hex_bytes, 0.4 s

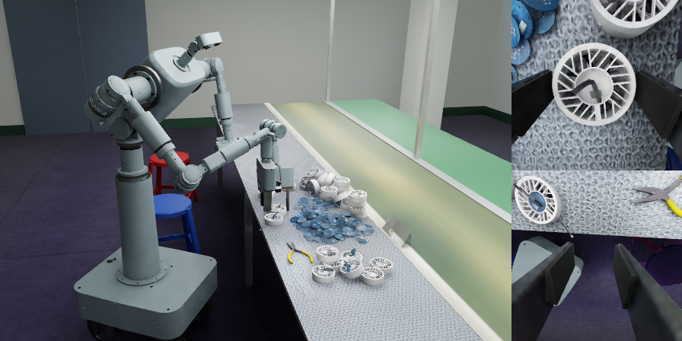R 38 731 1621, 0 100 0, 20 0 -98, 43. L 93 843 1834, 6 96 -27, -99 2 -14, 84. Camera 866, 0 34 94, 100 0 0

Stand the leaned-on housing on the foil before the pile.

80080080080080080082E82C8017187FC7F4801000
